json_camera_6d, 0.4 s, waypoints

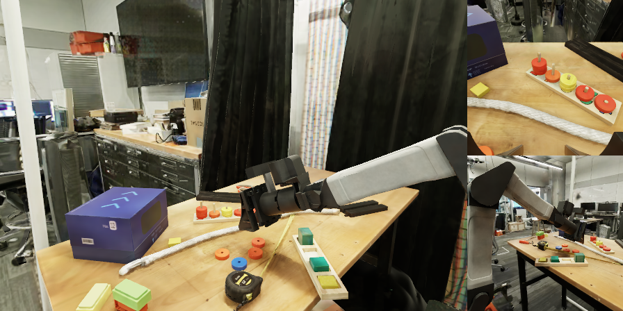R 41 186 687, -63 28 73, 72 -16 68, 51. Camera 393, -2 -97 -23
{"arm": {"position": [0.041, 0.186, 0.687], "rotation": [-0.304, -0.947, 0.098, 0.716, -0.160, 0.680], "gripper": 0.051}}

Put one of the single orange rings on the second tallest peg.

{"arm": {"position": [0.073, 0.209, 0.615], "rotation": [-0.330, -0.940, 0.083, 0.681, -0.177, 0.711], "gripper": 0.050}}
